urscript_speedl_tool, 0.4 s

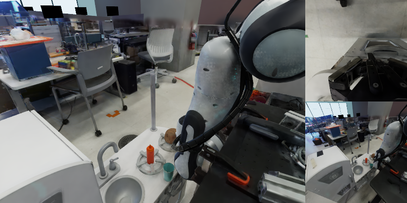R 164 671 509, 11 98 14, -62 18 -77, 0. Camera 631, 0 49 87, 100 0 0

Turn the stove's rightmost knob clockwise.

speedl(in_tool([-0.008, -0.026, 0.004, 0.00, 0.00, 0.00]), a=5)
rq_move(255)
